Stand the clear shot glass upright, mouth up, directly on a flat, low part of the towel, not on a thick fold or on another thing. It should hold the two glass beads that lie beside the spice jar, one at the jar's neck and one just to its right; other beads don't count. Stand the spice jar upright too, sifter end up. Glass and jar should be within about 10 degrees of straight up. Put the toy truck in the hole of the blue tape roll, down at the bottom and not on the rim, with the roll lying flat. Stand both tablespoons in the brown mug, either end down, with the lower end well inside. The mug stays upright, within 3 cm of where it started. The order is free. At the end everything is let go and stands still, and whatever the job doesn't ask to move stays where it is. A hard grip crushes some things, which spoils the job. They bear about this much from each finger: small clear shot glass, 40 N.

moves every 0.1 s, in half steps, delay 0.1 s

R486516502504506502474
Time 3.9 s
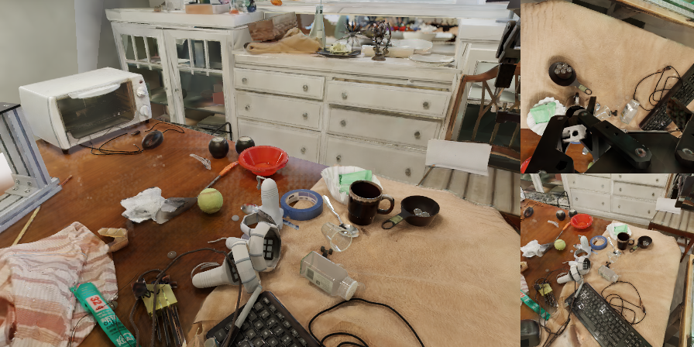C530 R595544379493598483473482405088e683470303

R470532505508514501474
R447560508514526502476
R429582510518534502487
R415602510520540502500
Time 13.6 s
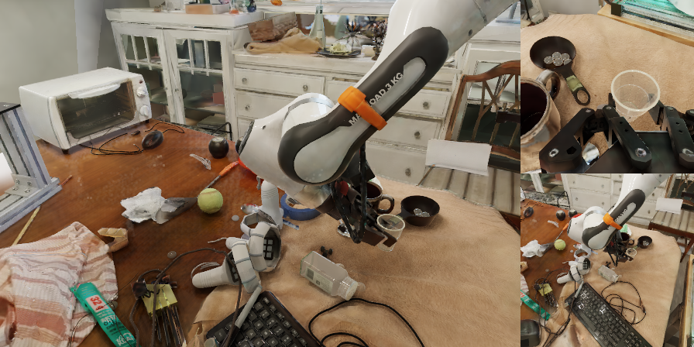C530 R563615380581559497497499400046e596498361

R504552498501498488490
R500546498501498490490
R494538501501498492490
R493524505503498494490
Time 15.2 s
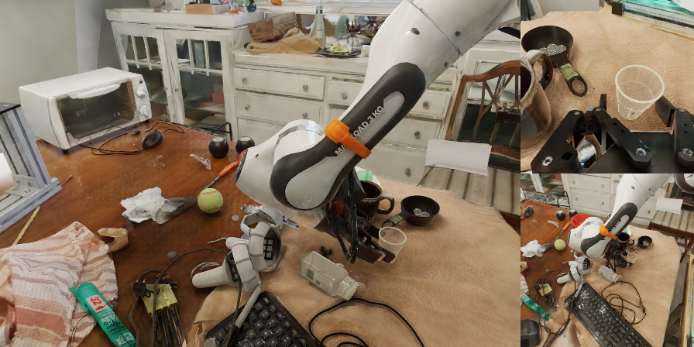C530 R564623380585553497497499400064e591506362

hold
hold
hold
R502496500
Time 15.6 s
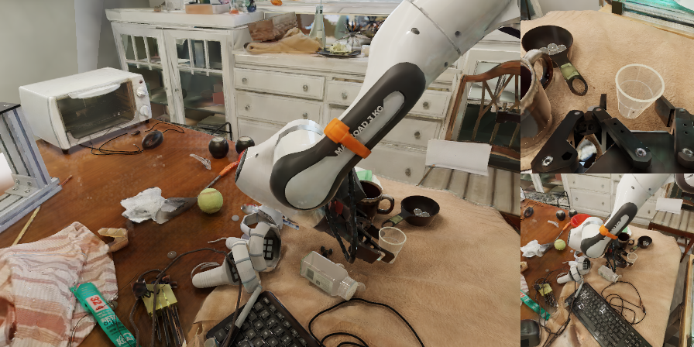C530 R563623380584553497497499400064e591505362

R504496500
R490480499
R476464499
R451440497500502502500
R429418492500504504500
R425422478506512519500
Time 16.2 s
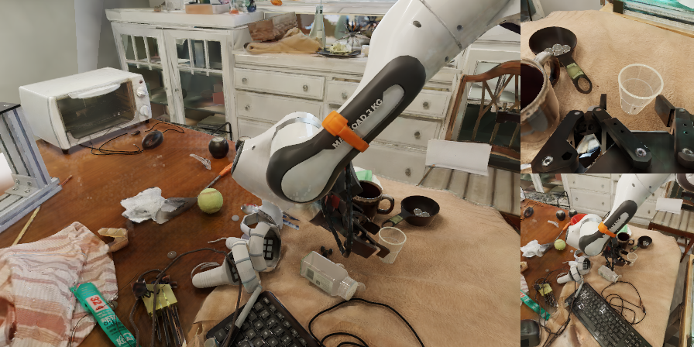C530 R560620381583555498497501400064e591504361

R428436466512518535500
R447458458517526546500
R467476455520528552500
R487488453522530556500
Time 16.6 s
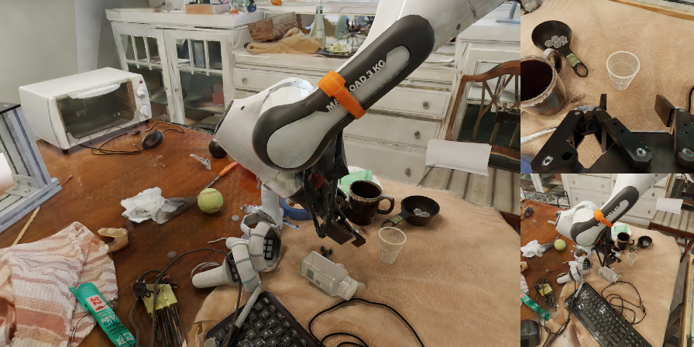C530 R546612379571570496488507401064e594497358

R497492452522532556500
R502494449522532556500
R504492447522532556500
R502490447524530556500
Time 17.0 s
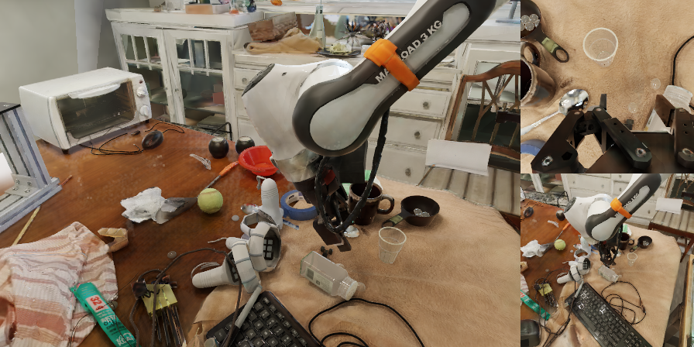C530 R540612374546589496470511405064e604483353

R502488449524530556500
R502488449524530556500
R501488452524532556500
R499488454524532556500
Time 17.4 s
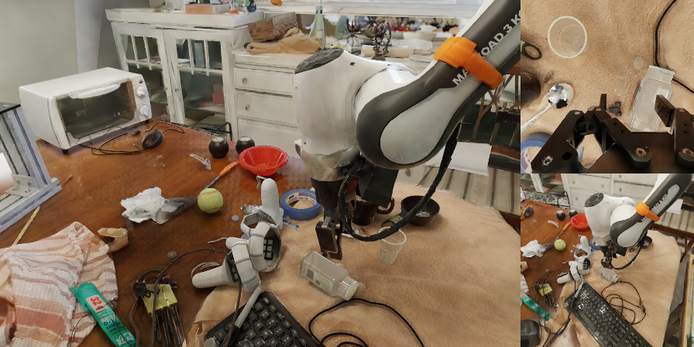C530 R536612369517598503452511413064e614473344

R497488456524530556500
R498488464524526550500
R498490466521522544500
R499490472516518534500
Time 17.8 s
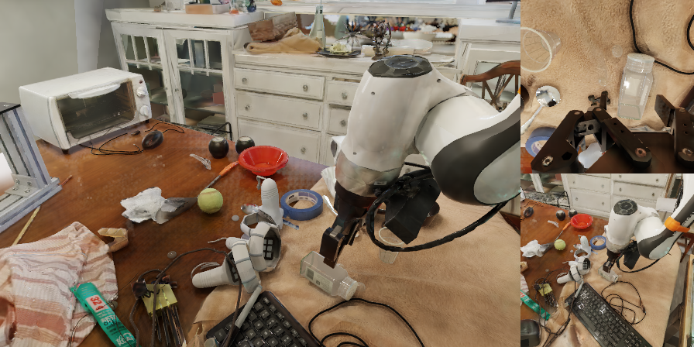C530 R533612363490598514437505422064e620468337

R496492478513516529500
R497492488508512517500
R495492494505508509500
R496492500
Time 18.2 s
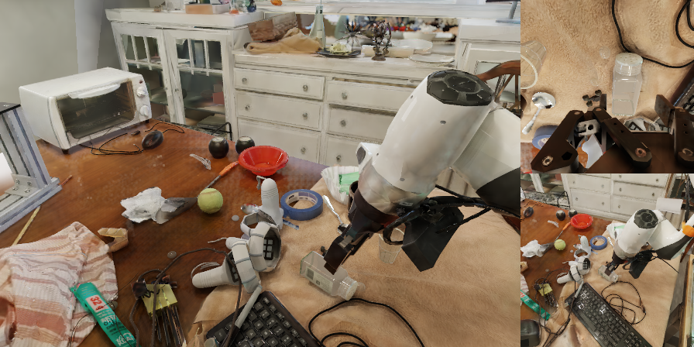C530 R533612360477595521431500427064e621467335

R496492502
R498492504
R498492504
R498494504
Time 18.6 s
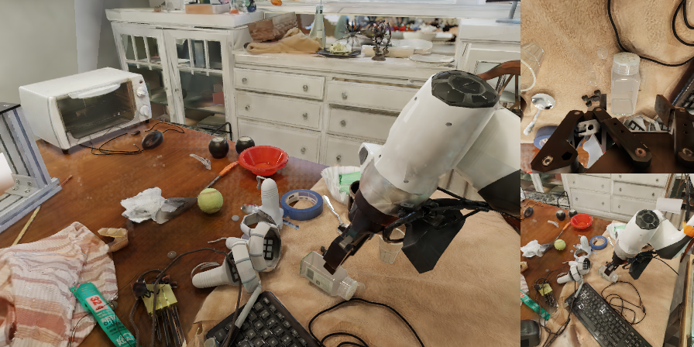C530 R533611359476595521430499428064e621467334

R498496504
hold
hold
hold
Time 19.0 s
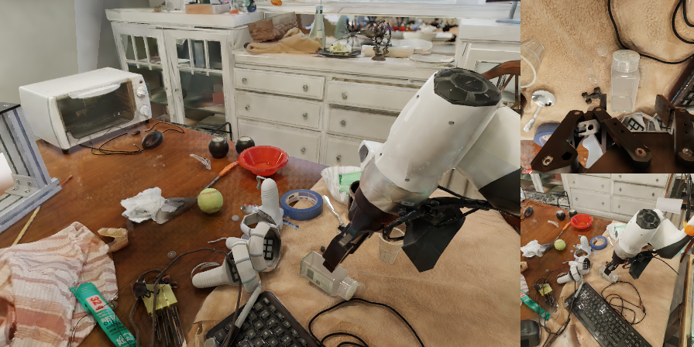C530 R532610360476594522431499428064e621467334

hold
R498522504504498496500
R495540507506498495500
R489558509504498496500
R481574508
R477582509
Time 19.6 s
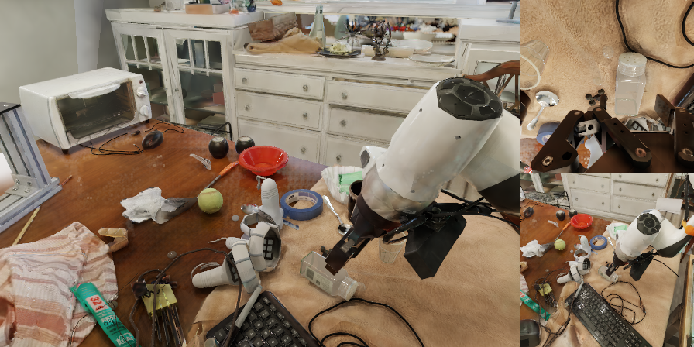C530 R534613360477594526431503427064e619468335

R475586509498500496500
R476576505
R478564502
R482544500
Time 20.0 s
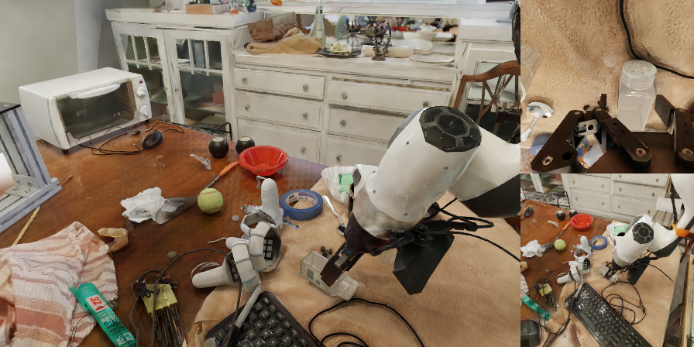C530 R533622362478594526431504427064e612472340

R484530500
R488520497
R490514497
R492514497
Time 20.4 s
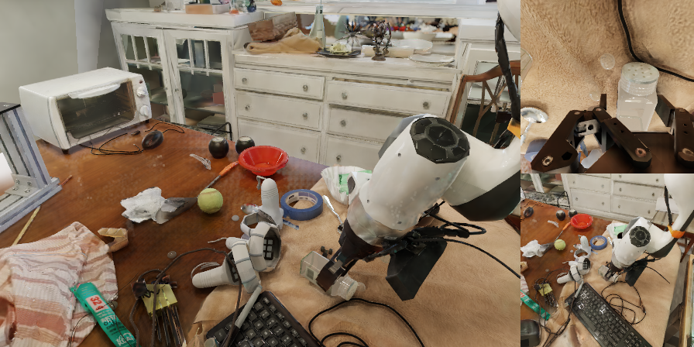C530 R531625362479594526431504428064e609475341

R494514497
R494514497498500500460
R496512496498500500460
R496508496498500500460
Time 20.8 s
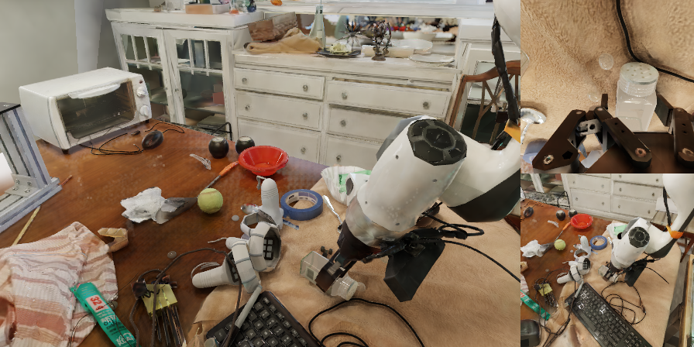C530 R531626362479594526431504428056e608475342

R498504498498500500460
R498500498498500500460
R500500498498500500460
R500500498498500500460
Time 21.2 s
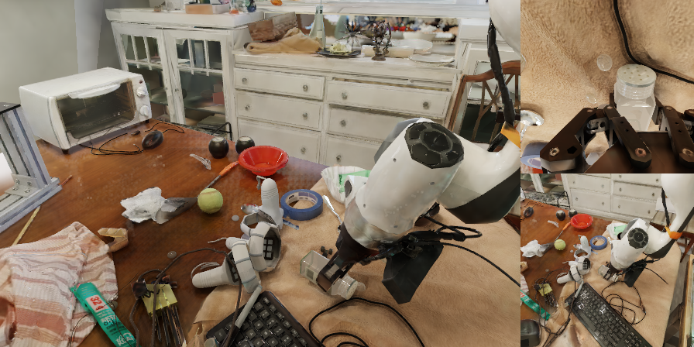C530 R531627362479594525431504428043e607476342

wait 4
R502478498
R504454498498498496490
R517444492494494487490
R531444488492490481490
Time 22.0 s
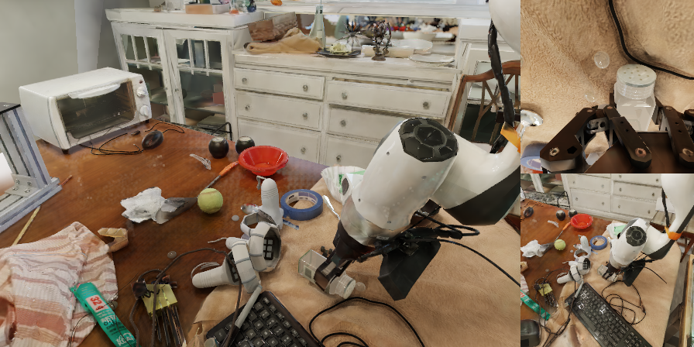C530 R529626362480595523430502428043e608475342

R557440487491488471490
R565450491493488473490
R583450485488484461490
R596450479482482450490
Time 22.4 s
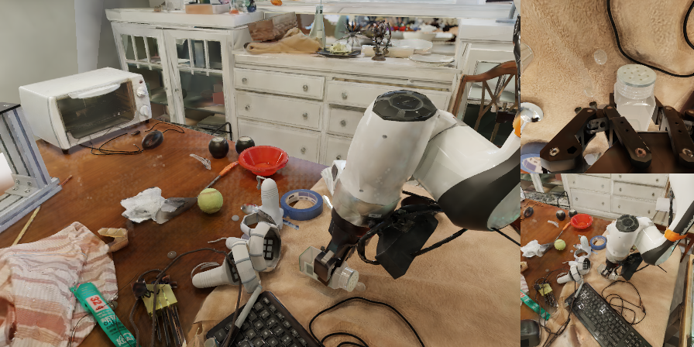C530 R531621360489598515433504426043e613472341

R604450474475478440490
R601448470473476439490
R593450471471476439490
R587454472469478437490
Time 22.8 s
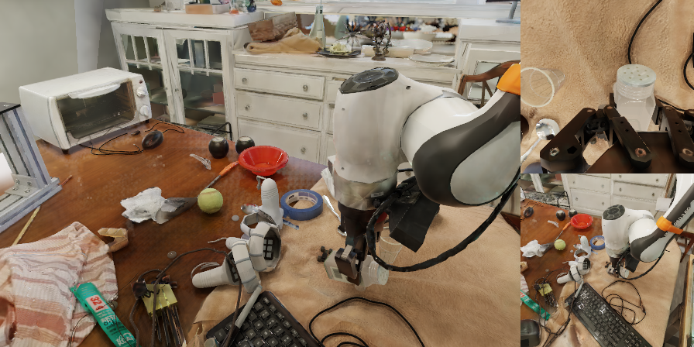C530 R544616356516599502442511420043e617470338

R583458472467478437490
R577464471464480436490
R573470470463480436490
R569472468463482436490
